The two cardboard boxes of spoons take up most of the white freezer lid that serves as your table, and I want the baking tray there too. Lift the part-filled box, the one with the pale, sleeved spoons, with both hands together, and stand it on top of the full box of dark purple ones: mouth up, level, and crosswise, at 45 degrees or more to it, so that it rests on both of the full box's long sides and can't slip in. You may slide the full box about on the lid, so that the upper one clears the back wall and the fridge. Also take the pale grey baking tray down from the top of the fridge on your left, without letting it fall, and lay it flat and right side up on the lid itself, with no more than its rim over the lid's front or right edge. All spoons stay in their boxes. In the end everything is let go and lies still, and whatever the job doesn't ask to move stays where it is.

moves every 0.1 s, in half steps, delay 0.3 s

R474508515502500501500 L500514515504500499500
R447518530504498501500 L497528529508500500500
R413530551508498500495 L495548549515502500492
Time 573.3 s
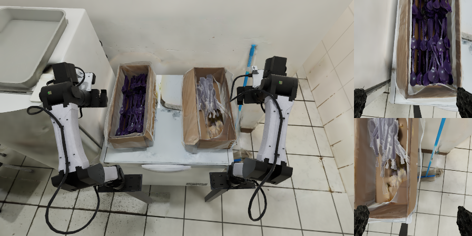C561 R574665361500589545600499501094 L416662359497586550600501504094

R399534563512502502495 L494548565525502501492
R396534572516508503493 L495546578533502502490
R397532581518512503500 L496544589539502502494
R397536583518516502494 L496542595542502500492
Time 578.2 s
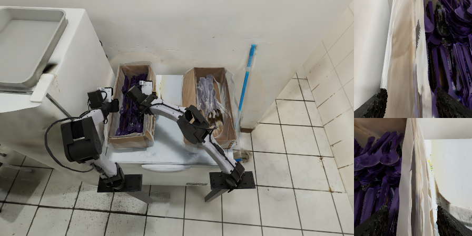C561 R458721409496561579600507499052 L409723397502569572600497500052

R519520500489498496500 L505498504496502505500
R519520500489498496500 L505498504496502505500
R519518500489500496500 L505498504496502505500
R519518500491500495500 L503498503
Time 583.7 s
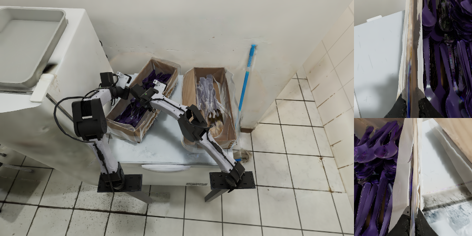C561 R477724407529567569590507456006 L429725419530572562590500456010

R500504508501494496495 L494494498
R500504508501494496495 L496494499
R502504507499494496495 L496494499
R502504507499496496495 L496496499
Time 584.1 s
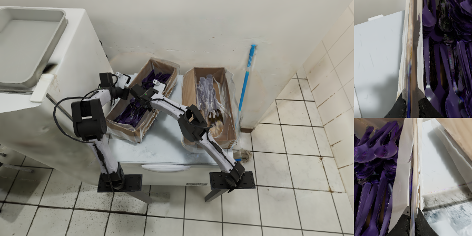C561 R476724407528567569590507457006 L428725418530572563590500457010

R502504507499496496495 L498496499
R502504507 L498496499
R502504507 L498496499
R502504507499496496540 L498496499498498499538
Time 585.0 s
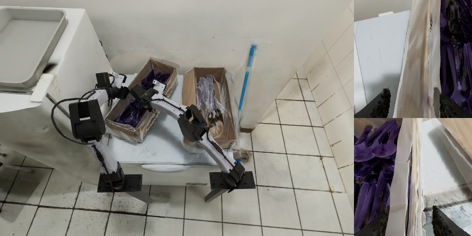C561 R476724407528567569590506458044 L423723418526572564594497465047

L526510504501514504500
L514508502501510503500
R497480503502498501500 L508488500503506499500
R492456504506498502500 L509468497505504497500
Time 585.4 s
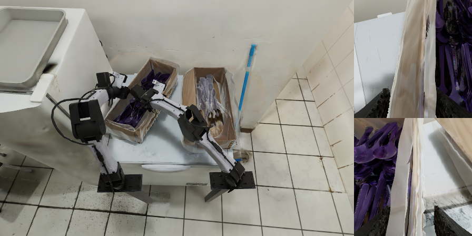C561 R477724408528566570591505459047 L425723418527572564593498463047

R487418508512498502500 L511436497508500494500
R480378511520498504500 L513404498513500493500
R491344516529494509500 L527372513517492493500
R509334511533488508500 L539356529517486493500
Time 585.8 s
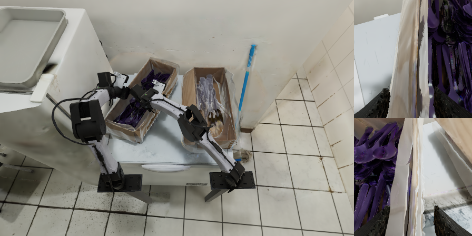C561 R477723408529565570591504459047 L426723417528572563592499460047

R544340507524478510500 L575384529510478495500
R561312519524472522500 L595422517503472497500
R584318526524472531505 L608468496497470497500
R593344523520472531505 L604488488497466497500
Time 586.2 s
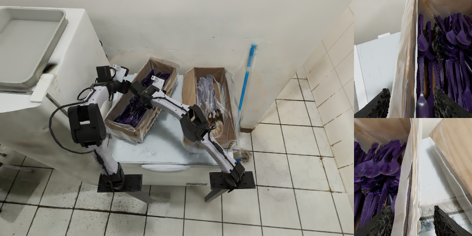C561 R478715409530561573592502461047 L430709419528567568592502460047

R592392506515470526500 L594492487501464496506
R583424496511468520500 L588492486503462497505
R579438487509468518500 L589496484506464495500
R579436487511468518500 L588500486508464496500
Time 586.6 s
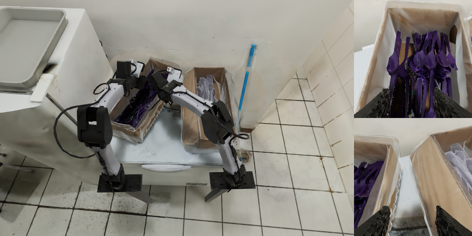C561 R500699409523561576595502469051 L454702420525567570594502465049

R581432483514470517500 L590504486510464495500
R581432481516470515500 L591510491510464495500
R578436478519470512505 L592518493511464493500
R579444476520470510505 L595522496511464493500
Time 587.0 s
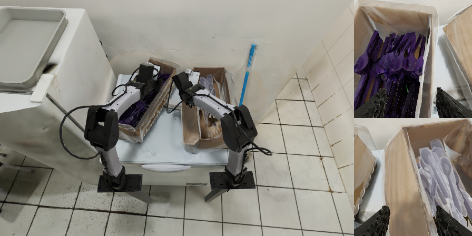C561 R522702404518567572597499476051 L474703415519568571596503472052

R579446476522470509500 L597514499513464493500
R578448478525470508500 L599506497515464492500
R576448478529468507500 L594506494515464492505
R574448479534468506500 L586516487512466495505
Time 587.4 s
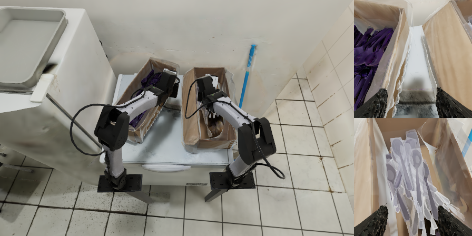C561 R543705396515571569598497482055 L493707409514567573598503478052

R560444487536468507500 L567524487507468498500
R545440497538468506500 L552524489506470500500
R524434510538468506500 L531522493504472501500
R512432514539470504500 L518520497504474501500
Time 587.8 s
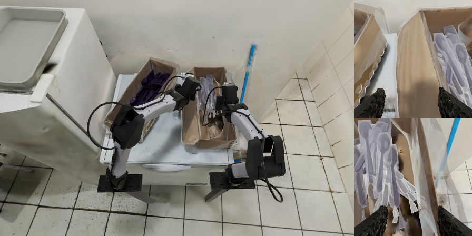C561 R564710386513572568599496485055 L514706406511561578599500485057

R500428519539472504500 L509520499503476503500
R495426522537476501500 L504520499503478503500
R486424525537478501500 L497520503503482503500
R480422530535482501500 L489520503503484505500
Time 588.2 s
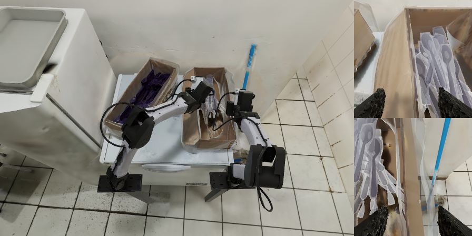C561 R574712382509571569599498490055 L523708403508560580600499491057

R478422531535484502500 L483518507501486504500
R480422531533486502500 L483518507501486504500
R482422530533488502500 L485518508501488503500
R482422530533488502500 L487518508503488503500
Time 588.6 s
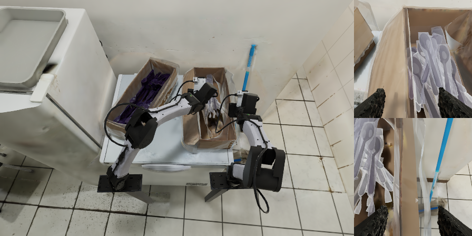C561 R575713381505570571600498494055 L526708402505559580600499494057

R485430527529490501500 L487516507501490504500
R489448522523492501500 L492510506501492503500
R495468517515496500500 L494502505
R498480512508498500500 L497496503
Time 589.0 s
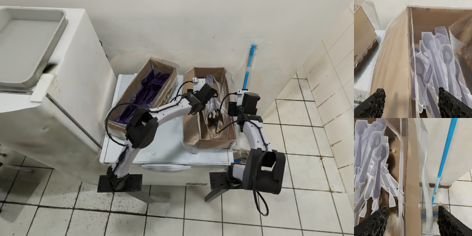C561 R574708382502565576600499498055 L525709403502559581600500498057

R500488506 L499496502
R501492503
R504494501
R502494501
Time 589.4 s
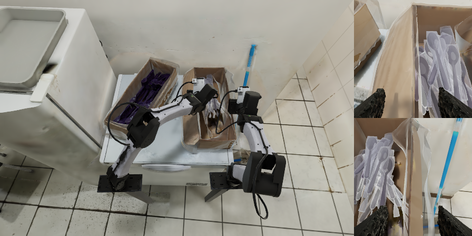C561 R573704385499559581600500501055 L524711403499559581600501501057

R502496501
R502496501
R501496503
R501496503
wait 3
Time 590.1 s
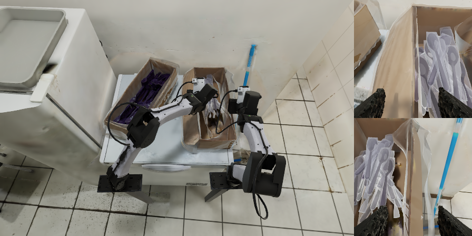C561 R573703385499559581600500501055 L524710403499558581600500501057

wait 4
R501522503494500498500 L499514504496502501500
R502542507490500499500 L500526508491502501500
R500566513484500499500 L501544511485502500500
R499588516479500500500 L502562513479502500500
R500588515482500498500 L496570513477502501495
